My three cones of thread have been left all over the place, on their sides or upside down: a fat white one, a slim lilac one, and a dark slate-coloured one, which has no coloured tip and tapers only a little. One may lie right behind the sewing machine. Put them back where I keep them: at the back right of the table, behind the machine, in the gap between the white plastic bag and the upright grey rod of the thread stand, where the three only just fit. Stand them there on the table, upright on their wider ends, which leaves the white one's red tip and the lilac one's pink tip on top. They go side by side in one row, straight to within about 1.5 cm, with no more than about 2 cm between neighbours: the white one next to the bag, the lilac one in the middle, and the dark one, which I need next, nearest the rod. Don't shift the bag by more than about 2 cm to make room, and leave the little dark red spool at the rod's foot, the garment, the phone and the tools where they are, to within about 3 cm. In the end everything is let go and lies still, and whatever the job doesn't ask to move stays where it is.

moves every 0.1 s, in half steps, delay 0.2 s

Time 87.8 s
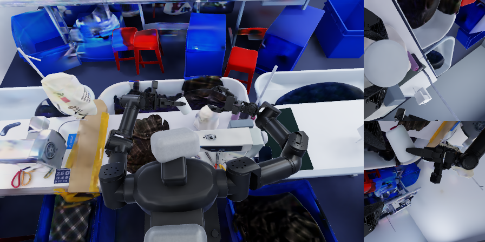C560 R534748433413514547520423561093e617718329 L504772439594528518534423446072e424742352

L519440508476490472490e508492507
L519442510476490470490e504492504
L515452511476490474490
L519452510476490472490
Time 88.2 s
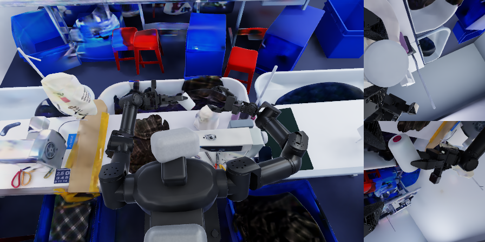C560 R534748433413514547520423561093e617718329 L507763439596516521523411462072e427741353

L523452512476490470490
L523462514476490470490
L527466516476488470490e514510495
L531472516476488470490e517514491
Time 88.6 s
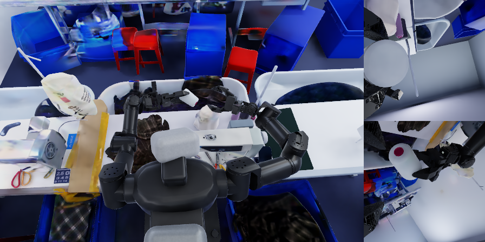C560 R534748433413514547520423561093e617718329 L511756441596503526508402480072e431742353

L535496513476492476490
L550486500480494476490
L557476490487494483490
L558492478493498491490
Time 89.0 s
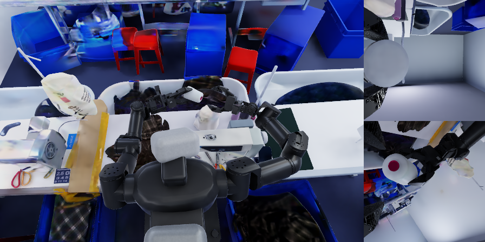C560 R534748433413514547520423561093e617718329 L519750444592487536486401499072e436746350

L537496483
L529492486
L525486490
L525488486
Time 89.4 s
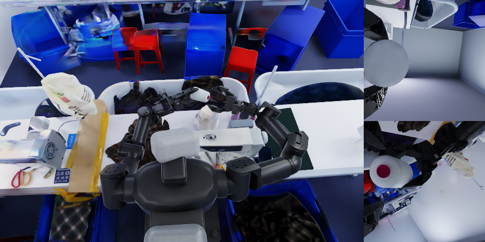C560 R534748433413514547520423561093e617718329 L527750441592485537483401502072e438751346

L521490490
L517488491e484504495
L515488493e480502498
L513498491
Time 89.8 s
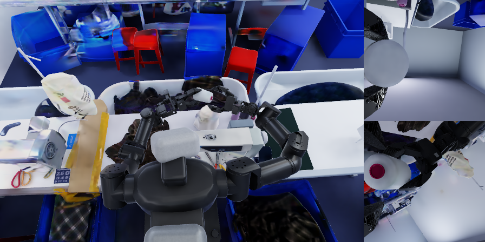C560 R534748433413514547520423561093e617718329 L531749439591485537482402503072e438753345

L513490493
L510488497
L512488497e484498503
L508488499e482496503
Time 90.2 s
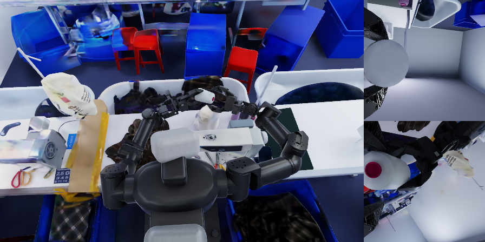C560 R534748433413514547520423561093e617718329 L533749438592485537483401502072e436754344

L504496496
L500492500
L500490504
L500490504
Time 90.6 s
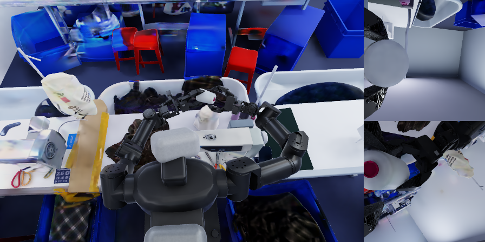C560 R534748433413514547520423561093e617718329 L534749437592485537483401502072e435753344

L500492502
L500494500
hold
hold
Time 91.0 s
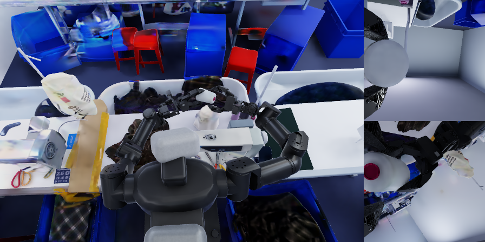C560 R534748433413514547520423561093e617718329 L534748437592485537483401502072e435753344

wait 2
R500500500500500500493
R500500500500500500493
R500500500500500500486
R500500500500500500486
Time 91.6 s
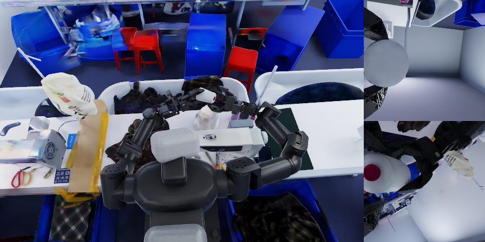C560 R534748433413514547520423561089e617718329 L534748437592485537483402502072e435753344

R500500500500500500486
R500500500500500500486
R500500500500500500486
R500498500500500500486
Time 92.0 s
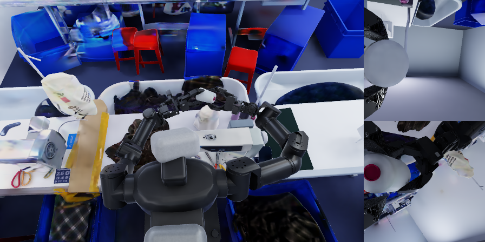C560 R534748433413514546520423561073e617718329 L534748437592485537483402502072e435753344

R500498500500500500486 L502502498
R500498500500500500486 L502502496
R500498500500500500493 L502502496
R500498500500500500493 L502502498
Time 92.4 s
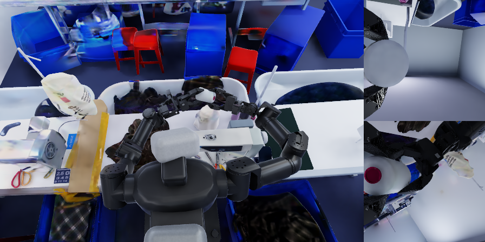C560 R534748433413515546520423561066e617718329 L534747438591484538482402502072e434753344

R500498500500500500493
hold
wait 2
L502502498500500500521
L502502498500500500521
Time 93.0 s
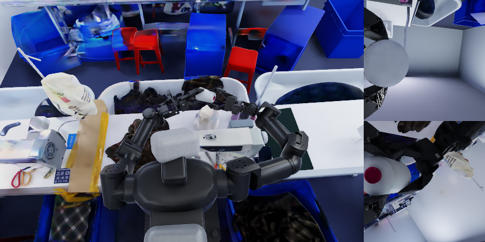C560 R534748432413515546519423561066e617718329 L534747438591484537482402502072e435753344

L500502500498500500517
L494500506498498500508
L494496506
L496498506
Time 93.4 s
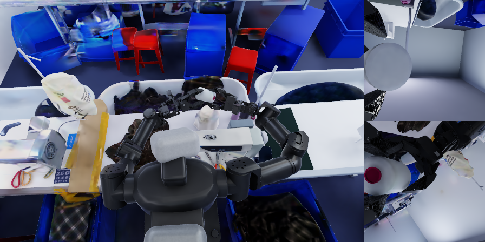C560 R534748433413515546520424561066e617718329 L535748437592485537483401502093e435753344

L498498504
hold
L478502494
L459506485
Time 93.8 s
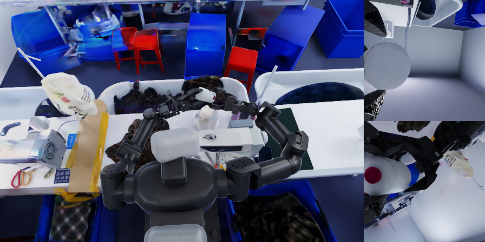C560 R534748433413515546520423561066e617718329 L535748437592485537483402503093e433754343

L440514477
L434514473e436516471
L446510478e442508477
L449504480
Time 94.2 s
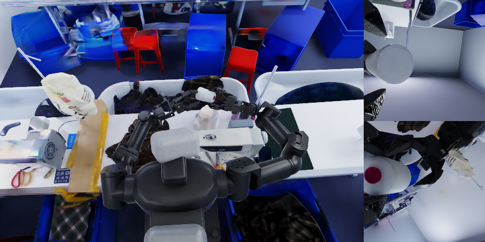C560 R534748433413515546520423561066e617718329 L523748434591484538481402503093e427757340

L447492480502500500500
L443486487
L459490491
L469464490500500498500
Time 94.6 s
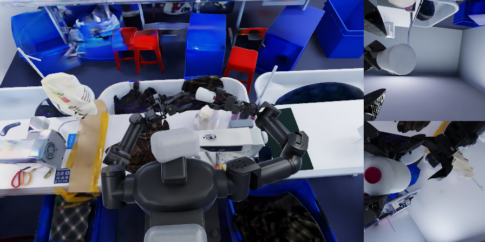C560 R534748433413515546520423561066e617718329 L514748430591484538482402502093e418758336

L471438486502502496500
L481454492
L492486499
hold
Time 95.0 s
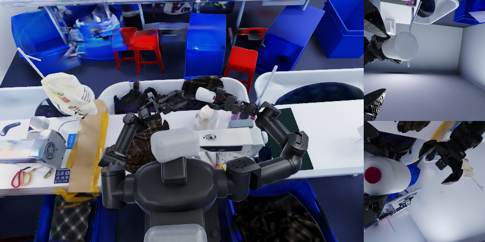C560 R534748433413515546520423561066e617718329 L507740428591482537480402501093e413758334

hold
R504506506498502498490e500498502
R514522523495506490490e498494506
R531542543488510477490e497488512
R550554558482514469490e494482520
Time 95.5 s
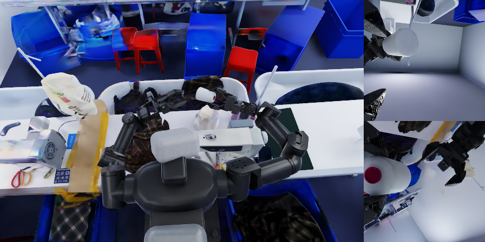C560 R535750435414519548518424563066e617717330 L507739428591482537480402501093e413757334

R569556566479518462490e494476524
R589552565473522460490e492470523
R604540558471524462490e492466523
R615526547471526466490e492462523
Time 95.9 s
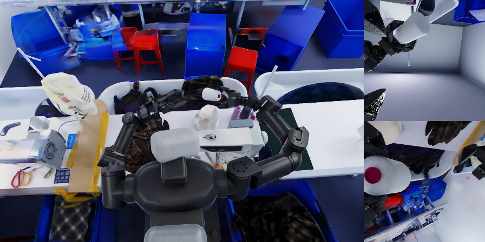C560 R550764447430549552508433574066e616713333 L507739428591482537480402501093e413757334

R618514535470528470490e492462519
R611500521472528474490e495464516
R592490509477526480490e495468510
R568486503485520487490e498474506
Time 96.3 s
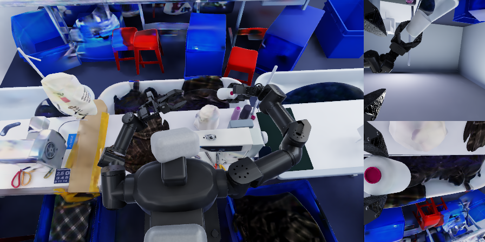C560 R572770453452573550509448585066e615707337 L507739428591482537480402501093e413757334

R540490501490512493490e498484506
R514494501496504498490e498494504
hold
hold
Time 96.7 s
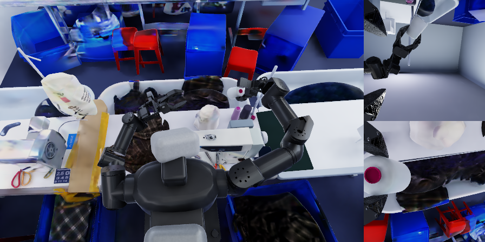C560 R584768454465581547516456588066e614703338 L507739428591482537480402501093e413757334

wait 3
R492514495494494496490e493502511
R475548484481482482490e473508538
R458586469465470465490e447518566
R453602454455464456490e425528580
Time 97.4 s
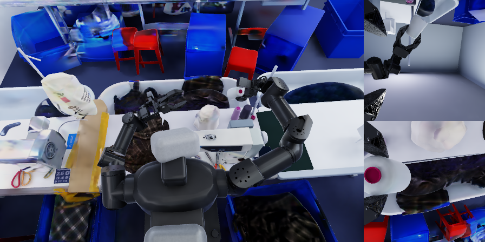C560 R583772452468586540508461592066e610704343 L507739428591482537480402501093e413757334

R458594449453466454490e416532576
R474572452459474461490e423530560
R482542469476484476490e447522536
R495516490491494489490e481510513
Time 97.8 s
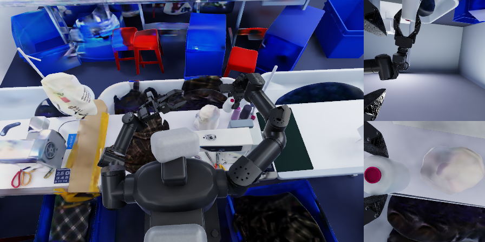C560 R575790442493600503477495597066e598708355 L507739428591482537480402501093e413757334

R500504498
hold
hold
hold
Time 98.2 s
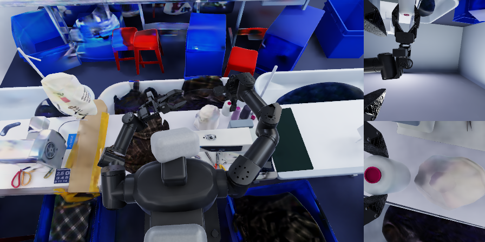C560 R574792441498600499474500597066e593710358 L507739428591482537480402501093e413757334

R500514498
R500526498
R500532498
R500532498
R500530498
